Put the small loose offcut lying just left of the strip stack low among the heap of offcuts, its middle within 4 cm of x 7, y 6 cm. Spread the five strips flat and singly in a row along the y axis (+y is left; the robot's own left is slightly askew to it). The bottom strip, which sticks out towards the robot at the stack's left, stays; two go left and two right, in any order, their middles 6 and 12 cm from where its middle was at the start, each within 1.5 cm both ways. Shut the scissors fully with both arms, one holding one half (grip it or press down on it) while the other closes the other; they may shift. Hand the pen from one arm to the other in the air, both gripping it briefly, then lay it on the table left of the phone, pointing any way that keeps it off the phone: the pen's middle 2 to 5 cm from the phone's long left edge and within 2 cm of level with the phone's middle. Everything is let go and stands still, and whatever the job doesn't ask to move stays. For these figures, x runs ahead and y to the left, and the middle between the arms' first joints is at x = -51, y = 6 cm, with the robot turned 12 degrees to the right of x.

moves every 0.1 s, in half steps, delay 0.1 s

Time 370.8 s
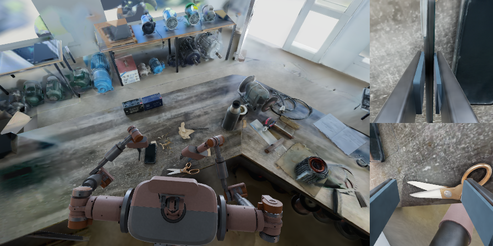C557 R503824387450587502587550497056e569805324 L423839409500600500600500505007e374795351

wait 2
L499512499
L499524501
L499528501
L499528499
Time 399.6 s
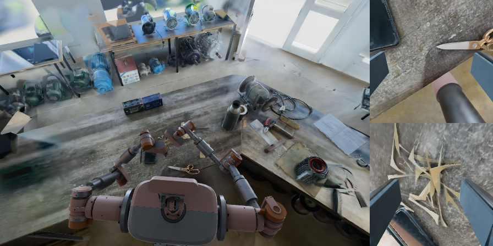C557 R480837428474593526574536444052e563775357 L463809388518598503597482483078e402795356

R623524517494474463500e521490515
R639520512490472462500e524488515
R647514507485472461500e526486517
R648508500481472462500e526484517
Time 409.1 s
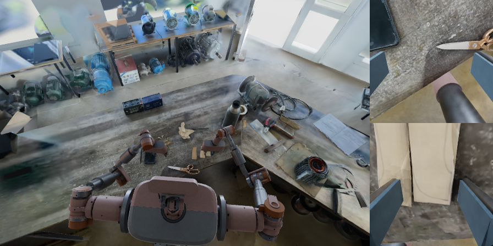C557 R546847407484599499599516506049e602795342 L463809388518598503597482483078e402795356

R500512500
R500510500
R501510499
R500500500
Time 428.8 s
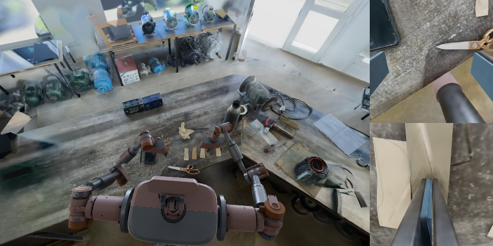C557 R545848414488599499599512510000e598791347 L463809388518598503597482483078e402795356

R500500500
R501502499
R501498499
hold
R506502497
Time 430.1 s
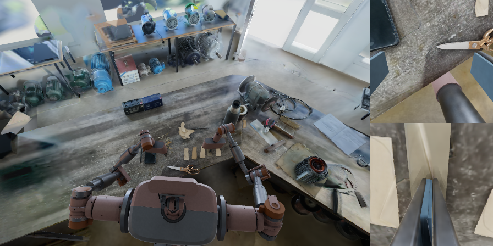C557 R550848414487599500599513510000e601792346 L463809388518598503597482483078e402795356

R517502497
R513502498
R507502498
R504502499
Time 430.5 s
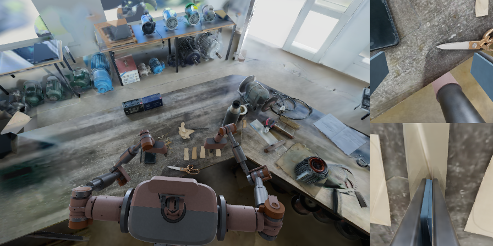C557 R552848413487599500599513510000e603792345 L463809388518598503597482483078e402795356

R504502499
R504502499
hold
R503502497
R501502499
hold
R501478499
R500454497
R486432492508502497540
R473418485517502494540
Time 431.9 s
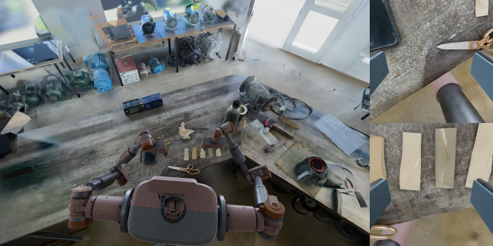C557 R545824407495599514600504507078e601791347 L463809388518598503597482483078e402795356

R469430481517500494500
R474446486513500496500e466496509
R487472493507500498500e476500502
R491490497
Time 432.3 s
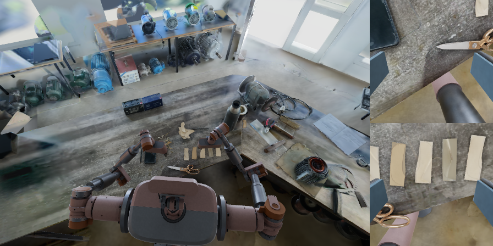C557 R540813404498597524600500508078e596789349 L463809388518598503597482483078e402795356

hold
hold
hold
hold
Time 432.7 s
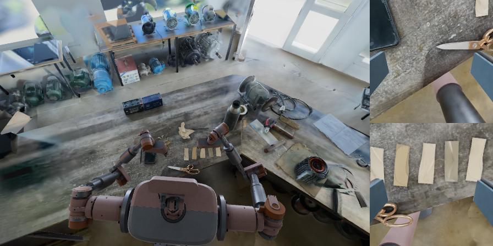C557 R540813404498597524600500508078e596789349 L463809388518598503597482483078e402795356

hold
hold
hold
hold
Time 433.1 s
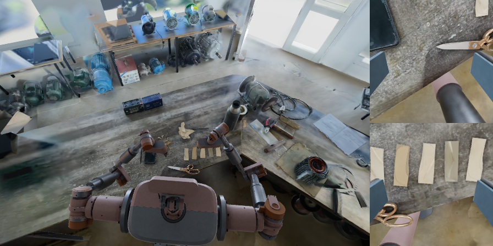C557 R540813404498597524600500508078e596789349 L463809388518598503597482483078e402795356

hold
hold
hold
hold
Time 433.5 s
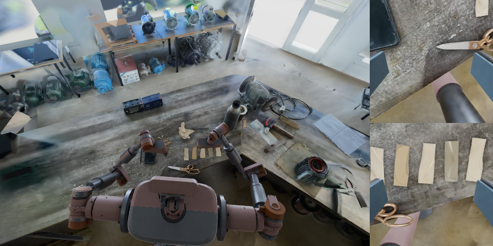C557 R540813404498597524600500508078e596789349 L463809388518598503597482483078e402795356

done
